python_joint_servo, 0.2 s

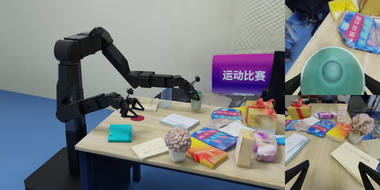R joints 1 6 -1 -114 -6 -1 43, 444 -230 157, 93 0 -36, 1 -100 0, 99. L joints 44 -2 -10 51 4 32 -50, 672 253 106, 65 31 -69, 42 -91 -1, 76. Camera 977 -1674 820, -31 88 -34, 94 34 0
right.servo_j([0.019, 0.107, -0.011, -1.985, -0.111, -0.023, 0.758])
right.gripper.move(0.099)
left.servo_j([0.767, -0.028, -0.167, 0.897, 0.072, 0.551, -0.872])
left.gripper.move(0.076)

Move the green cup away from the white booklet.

left.servo_j([0.767, -0.016, -0.154, 0.858, 0.094, 0.548, -0.842])
left.gripper.move(0.070)
